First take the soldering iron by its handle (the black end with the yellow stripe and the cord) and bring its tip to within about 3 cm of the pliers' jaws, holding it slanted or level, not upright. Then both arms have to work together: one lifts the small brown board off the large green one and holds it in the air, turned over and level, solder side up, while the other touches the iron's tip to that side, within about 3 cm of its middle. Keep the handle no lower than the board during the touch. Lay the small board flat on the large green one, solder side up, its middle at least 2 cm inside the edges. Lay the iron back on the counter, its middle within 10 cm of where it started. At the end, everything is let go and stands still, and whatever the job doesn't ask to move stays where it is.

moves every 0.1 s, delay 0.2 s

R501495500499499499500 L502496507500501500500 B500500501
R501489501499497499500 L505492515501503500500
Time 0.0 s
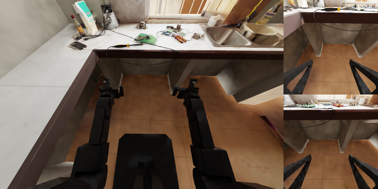C559 R568612334503538593600501496099e576607213 L452613335502540592600499498100e440608216

R503475502498494498500 L508480531503505500500
R509464502497492496500 L512473544503506500500
R512451506499491495500 L513469551504507501500
R513449507499491495500 L513470551504508500500
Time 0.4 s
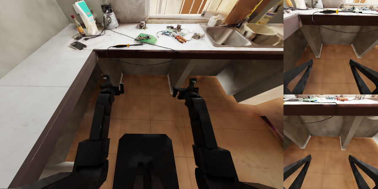C559 R567610332495547588600500505099e581606215 L454607344506539592600498495100e440607225

R512457506500492495500 L510478544502507500494
R512466504501494496500 L508483538501506501494
R510474502499494497500 L508485534501506501500
R507481503500497497500 L505492522500504501500
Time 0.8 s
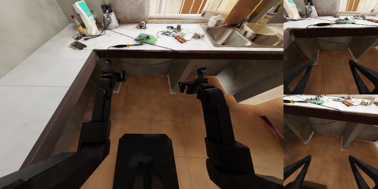C559 R571597332487552585598497517099e592602221 L459596360514534593599498485094e439605242

R510481505501497497500 L504490523501503501500
R509484502499495497500 L507488527501505501500
R514482502499495496500 L508482535501506501500
R511485504501497497500 L502483526502503501500
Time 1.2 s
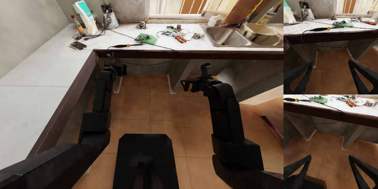C559 R573593332482557580596495526099e599599224 L463591371520533592598499479094e438601254

R511486503499495497500 L503485522500505501500
R512486501496492497500 L508487522497509502500
R517484505499497495500 L503488520498506503500
R518487505498497496500 L500479512497507504494
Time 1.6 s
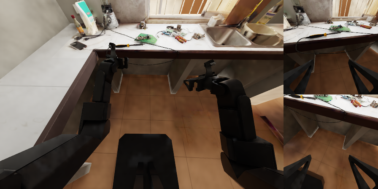C559 R575589331475560576593494535099e606595226 L466587378527534590596499471094e437597262

R514490501495492497500 L504486500492512505494
R522485503495492494500 L502483497491514507494
R524483505495493494500 L500476499492514507500
R520484504495492496500 L501474499493514507500
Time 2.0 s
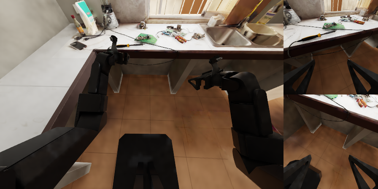C559 R580585330471566569589492545099e616588229 L468581378539545581590500457087e432591271

R520487504494492495500e535461511 L501480497491514507500
R521487504494492494500e537455511 L500482496491514507500
R521488502494491493500 L500481496491513507500
R519488502494492495500 L496484488493514506493
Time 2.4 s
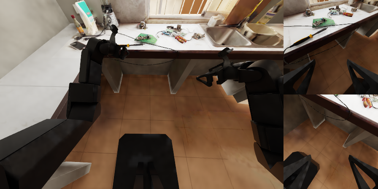C559 R587580330466573559581492557099e627575233 L471573375550558564578500438085e426583278

R517490502493492496500e524458510 L494485480496515504493
R517490503494493496500e524454509 L486494472498512504492e462483491
R521491502495495493500 L485494469500511502500e456484484
R514492502496495497500 L483498466501511504500
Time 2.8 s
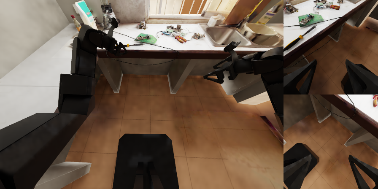C559 R592575329463580548573493568099e636561237 L471568367560564547564496423077e419576281

R510494502496494498500e510470508 L489500465501511502496
R514492502496495496500e512464507 L492503462500511501496e464488477
R520490501495496494500 L487502462501510501500e458481475
R511493503497498498500 L485503476501506504500
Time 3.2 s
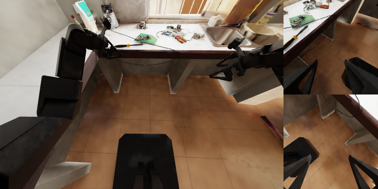C559 R595573328461584539565495576099e641550240 L467565354568563538550497414070e407572275

R507496503497497499500e505480506 L493503475500507501495
R508495500496495498500e506474507 L496500468500511499495e472481482
R518490501496496495500 L490501462500512501500e464472477
R514492503498498497500 L484505476499506505500
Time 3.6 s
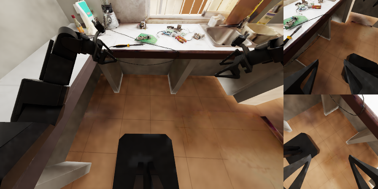C559 R597571328461586531559498581099e643543242 L465564343573562530539498408065e396567268

R508496503498498498500 L493501480500506501500
R506496501497497499500e503479505 L499502476500508499500e484485487
R506493503499497499500e503476506 L495504475500507501500e481481485
R513494501498499496500 L489504479499505503500
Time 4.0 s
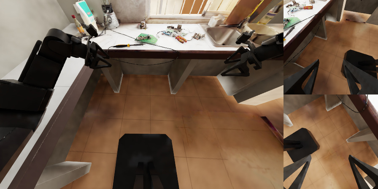C559 R600568328461588526554499584099e644536244 L460564333574563523529500404065e387559262

R510496501498500498500 L495500484499505500500
R505498502e501486503 L499503486499504500500
R503497502500499500500e501484503 L497504489499503501495
R507496500499499498500 L497502489499503500495e491488493
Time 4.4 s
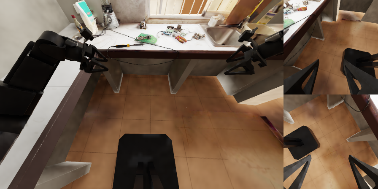C559 R602567328462589524552500585099e644531246 L458563328574564519525500403065e383555259

R507496501 L497501489e491487493
R505497501499499499500 L495502489499503502500
R504496501e500487503 L497498490500504500500
R503496503e501485503 L498500493
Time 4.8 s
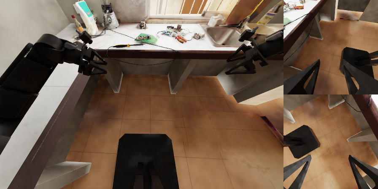C559 R604567327463590521550500586099e645528246 L457564324575564517522500402060e381553257

R506497501 L497500496
R506499500 L498500497
R503499501 L499500497
R503499501 L499500498
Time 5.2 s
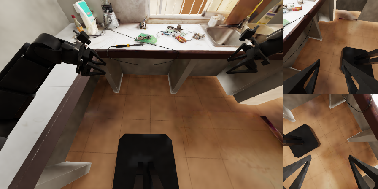C559 R604566328463590521550500587099e645525247 L457564323575564515520500402060e380552256

R503499501 L498500498
R502498501 L499501498
R502498500
hold
hold
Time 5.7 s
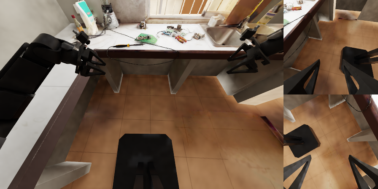C559 R604566328463590522550500586099e645525247 L457564323575564515520500402060e380552256

hold
B505500500
B510500500
B515500500
B519500500
